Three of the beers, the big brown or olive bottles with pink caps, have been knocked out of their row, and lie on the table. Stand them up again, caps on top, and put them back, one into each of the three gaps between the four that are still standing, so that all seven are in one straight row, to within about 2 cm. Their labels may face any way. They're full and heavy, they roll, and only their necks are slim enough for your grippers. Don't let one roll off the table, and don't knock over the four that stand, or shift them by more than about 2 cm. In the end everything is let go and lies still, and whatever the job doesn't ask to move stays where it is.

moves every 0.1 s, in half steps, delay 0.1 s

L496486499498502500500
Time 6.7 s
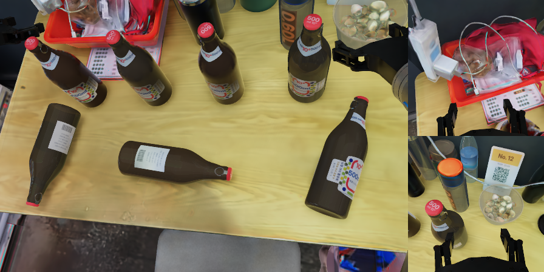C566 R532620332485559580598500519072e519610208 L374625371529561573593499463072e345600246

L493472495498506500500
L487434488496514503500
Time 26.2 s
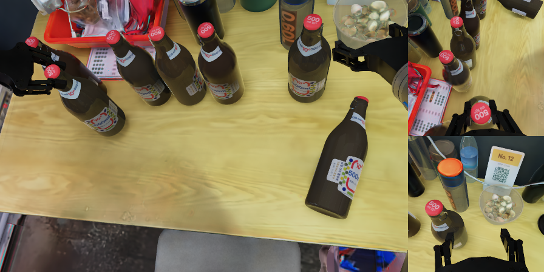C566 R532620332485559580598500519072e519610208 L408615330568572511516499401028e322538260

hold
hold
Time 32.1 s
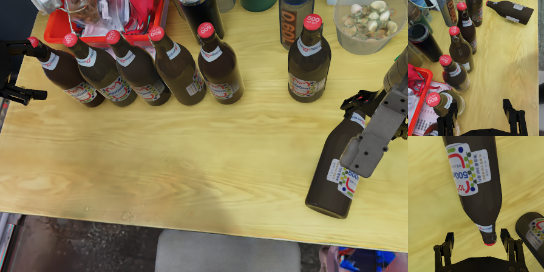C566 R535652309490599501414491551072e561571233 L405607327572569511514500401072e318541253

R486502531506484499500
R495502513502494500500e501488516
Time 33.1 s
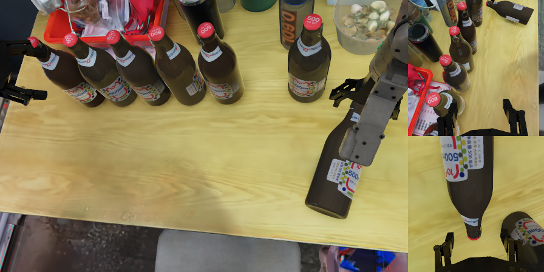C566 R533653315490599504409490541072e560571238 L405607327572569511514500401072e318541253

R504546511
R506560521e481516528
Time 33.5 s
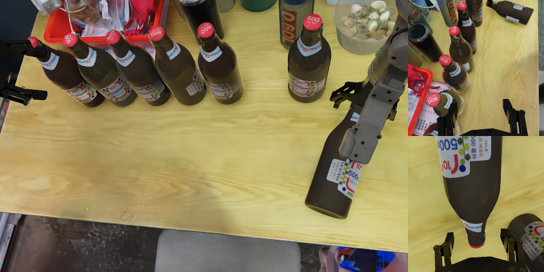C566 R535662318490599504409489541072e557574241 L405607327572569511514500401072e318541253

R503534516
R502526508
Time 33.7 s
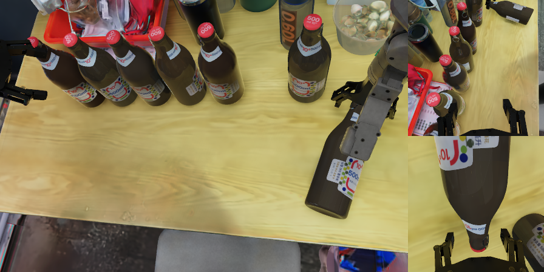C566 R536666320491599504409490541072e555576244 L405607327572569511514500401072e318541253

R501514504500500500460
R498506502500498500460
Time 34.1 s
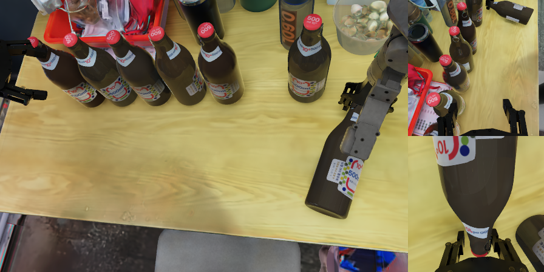C566 R536668321490599504409490541035e554577245 L405607327572569511514500401072e318541253

R498502500500500500471e503492504
R498502500500500500472e503492504
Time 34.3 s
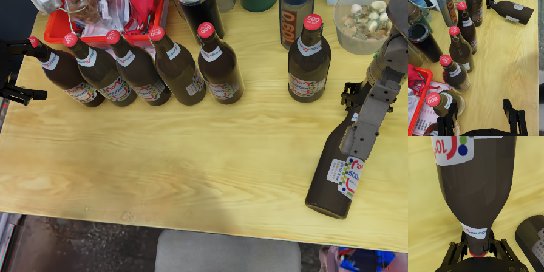C566 R536668321490599504409489541029e554577245 L405607327572569511514500401072e318541253

R498500498500500500472
R500500500
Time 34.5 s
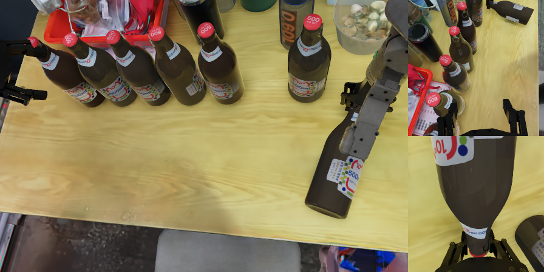C566 R536668321491599504409490541029e554576245 L405607327572569511514500401072e318541253

R498500500
R496486501502498500490
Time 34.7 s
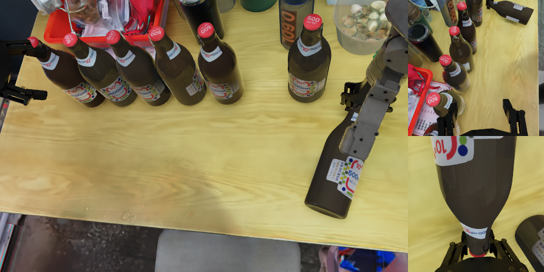C566 R536668321491599504409490541029e554576245 L405607327572569511514500401072e318541253

R494472499505496497490
R484440501511490494490
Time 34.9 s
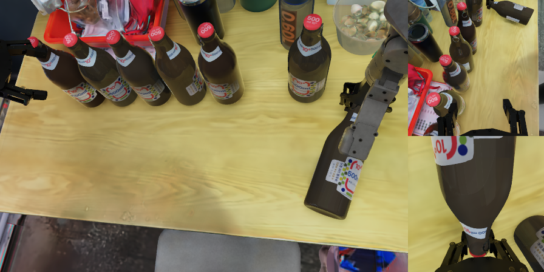C566 R535667321491599505409490540029e555575244 L405607327572569511514500401072e318541253

R476414501517484493490
R463392499518478490490
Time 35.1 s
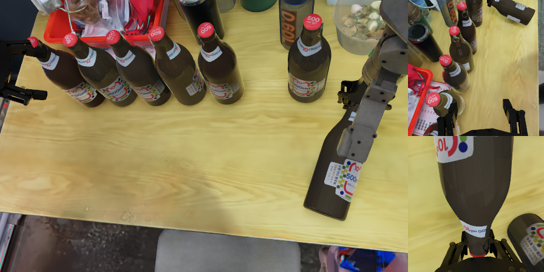C566 R533661320493599509407491536029e558573242 L405607327572569511514500401072e318541253

R454384495520474488490
R446382486522470487490
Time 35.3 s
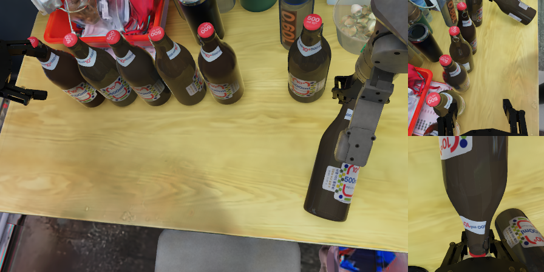C566 R529651319496599514404493528029e561569239 L405607327572569511514500401072e318541253

R446384474522470485490
R455400460522472487490
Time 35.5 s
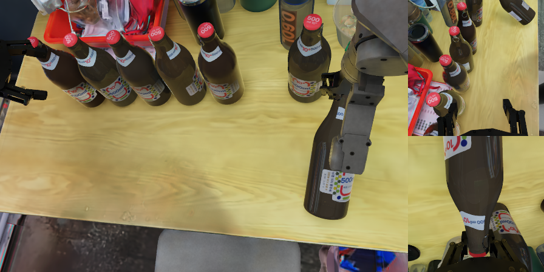C566 R524639317499598521402496517029e563565236 L405607327572569511514500401072e318541253

R462412453523474491490
R478436449522478496490
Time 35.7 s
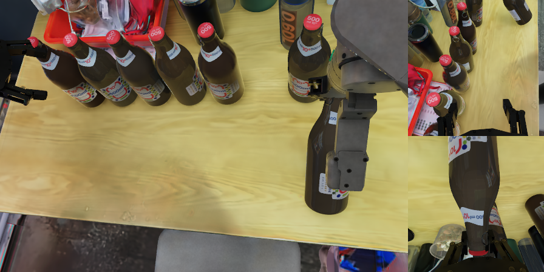C566 R520632314501596526400498509029e565561233 L405607327572569511514500401072e318541253

R486454450518480498490
R495464464510486498490
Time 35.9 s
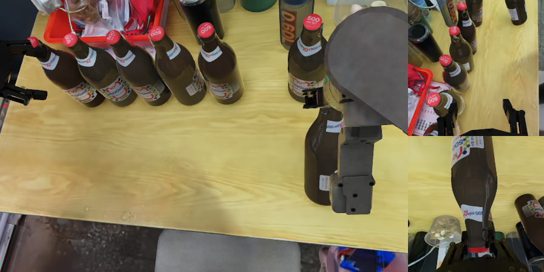C566 R517624308499594535400499499029e568554225 L405607327572569511514500401072e318541253

R495466485506492499490
R470462514506488501490
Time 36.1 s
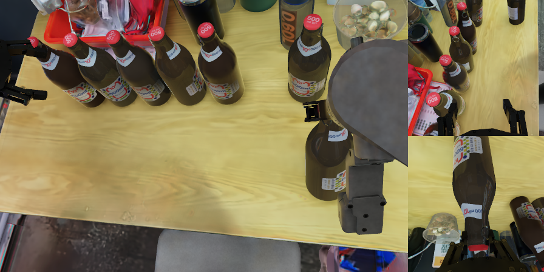C566 R516621304498593537400500494029e569550221 L405607327572569511514500401072e318541253

R447458533506482501490
R420468559509478502490
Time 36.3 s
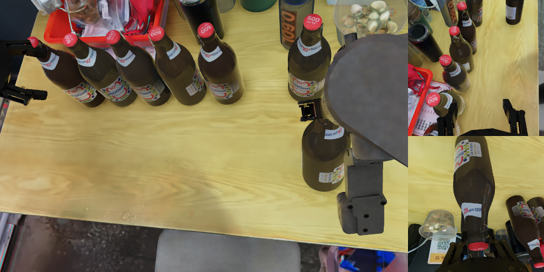C566 R515619304497593537400500491029e569550221 L405607327572569511514500401072e318541253

R405478574513476502490
R408488580515480505490
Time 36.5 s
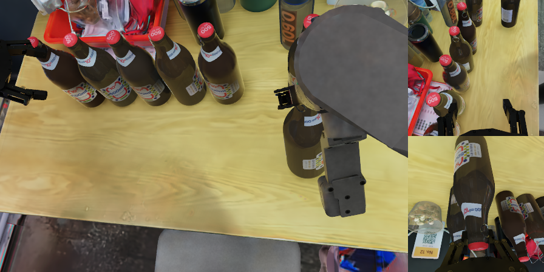C566 R505616311493592539402500481029e566558231 L405607327572569511514500401072e318541253

R418492578518486507490e467532572
R448496557515494503490e479510547
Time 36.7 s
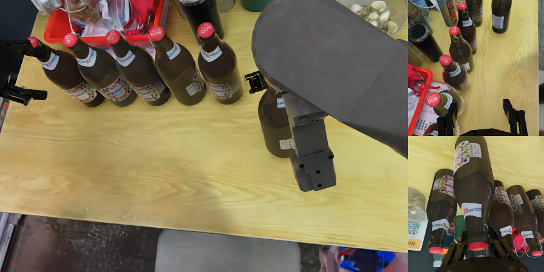C566 R496616319488589544403500475029e563563239 L405607327572569511514500401072e318541253

R471492540513500502490
R488492521506502501490
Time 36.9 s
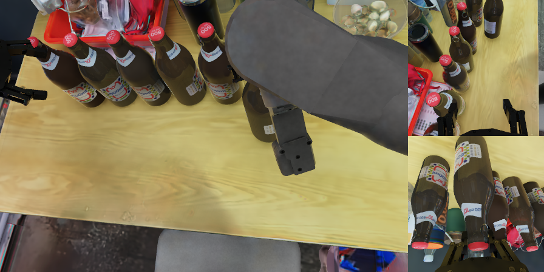C566 R491616323487587547404500474029e561565243 L405607327572569511514500401072e318541253

R494492509
R499492504
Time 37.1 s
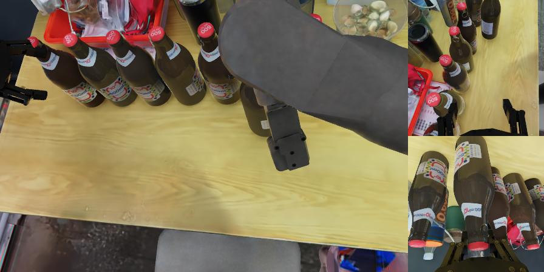C566 R490616325487587548403500474029e560565244 L405607327572569511514500401072e318541253

R501490506
R502490508
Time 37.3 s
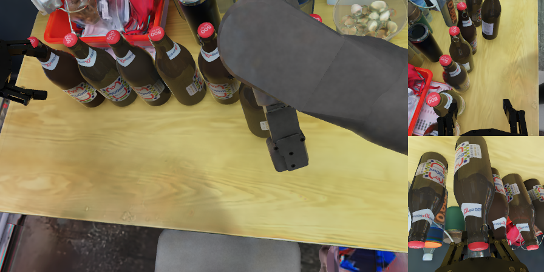C566 R490616325487587548403500474029e560565244 L405607327572569511514500401072e318541253

R499492506
R501494504
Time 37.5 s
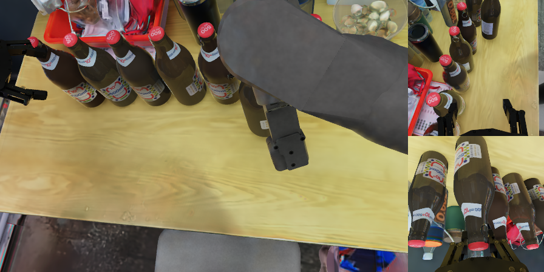C566 R490616325487587548403500474029e560565244 L405607327572569511514500401072e318541253

R500496502
R500496502
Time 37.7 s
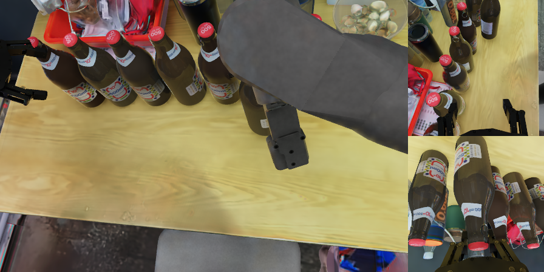C566 R490616325487586549403500474029e560565244 L405607327572569511514500401072e318541253

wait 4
R500500512502500502490
R501500524
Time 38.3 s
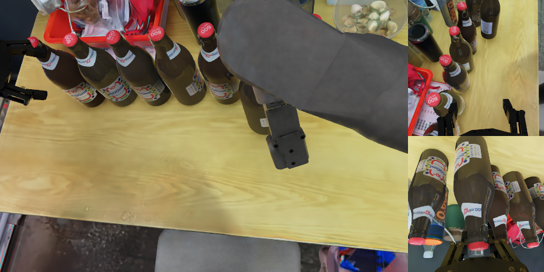C566 R490615326487586549403500474029e560565244 L405607327572569511514500401072e318541253

R507504544504500501490
R506504558
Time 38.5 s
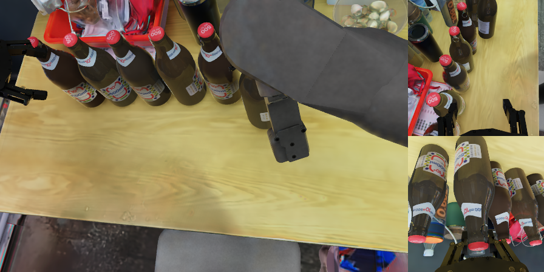C566 R491615328487585550403500474029e560565245 L405607327572569511514500401072e318541253

R506508560504500501490
R504512558
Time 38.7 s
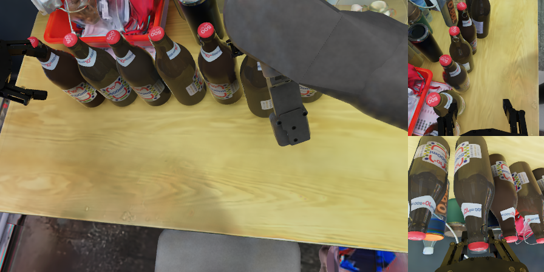C566 R491616333486585551404500474029e558566247 L405607327572569511514500401072e318541253

R502518540
R501520526e491494518
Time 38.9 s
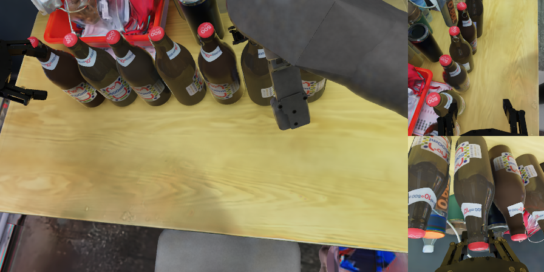C566 R492617341486583553404500474029e556567249 L405607327572569511514500401072e318541253

R500522512e498490511
R502518508
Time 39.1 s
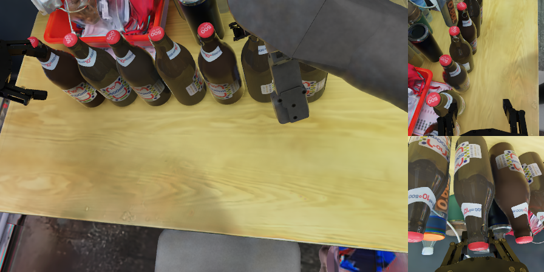C566 R492619343485584553404500473029e556567251 L405607327572569511514500401072e318541253

R503510504
R498506500
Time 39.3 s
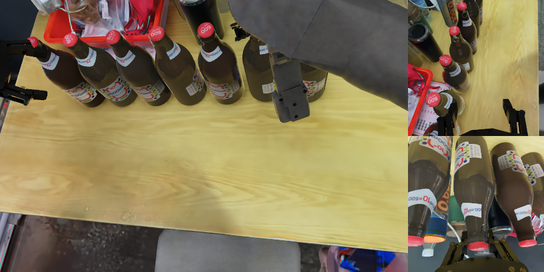C566 R492620344486584553404500474029e556567251 L405607327572569511514500401072e318541253

R496504499
R496504499
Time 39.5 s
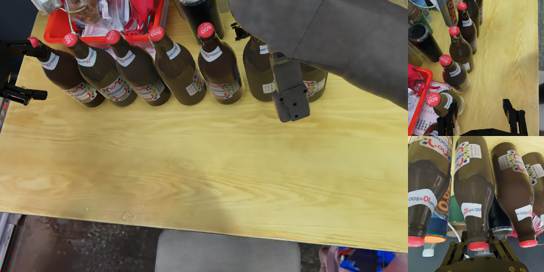C566 R492620344486584553404500474029e556567251 L405607327572569511514500401072e318541253

R498504498
R498504498
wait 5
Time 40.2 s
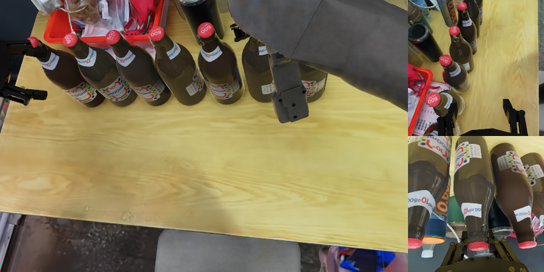C566 R492621343485584553404500473029e556567251 L405607327572569511514500401072e318541253

R500500500500500500540
R500500500500500500540
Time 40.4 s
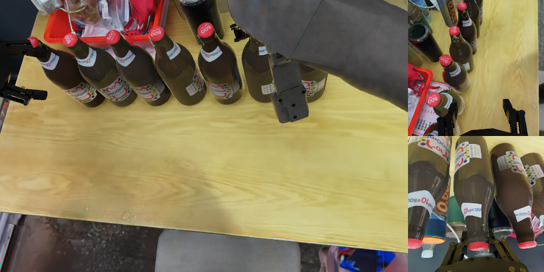C566 R492621343485584553404500473029e556567251 L405607327572569511514500401072e318541253

R500502498500500500538
R499506496498500498518
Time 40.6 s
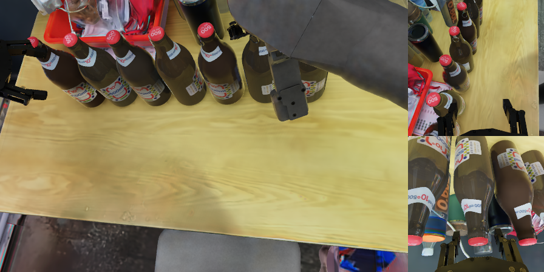C566 R492620344485583554403500474061e556567251 L405607327572569511514500401072e318541253

R502490491498500498505
R502474487
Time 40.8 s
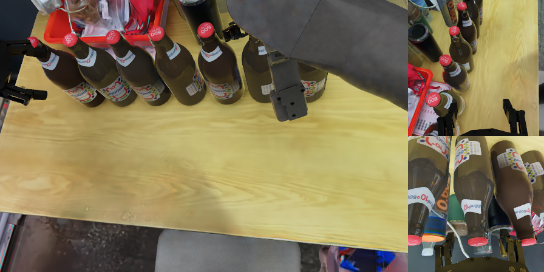C566 R492620344485584553404500474071e556567252 L405607327572569511514500401072e318541253

R504442479500498500500
R504420467498496498500e523452491
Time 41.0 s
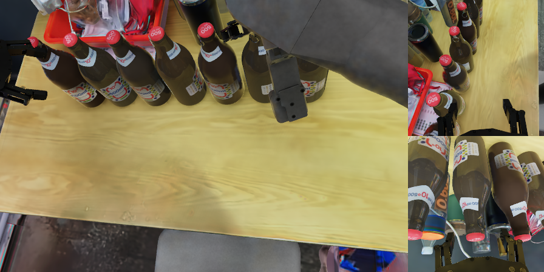C566 R491616341485584552404499473072e556565251 L405607327572569511514500401072e318541253

R501430453497490496500e524448487
R494450442497484495500
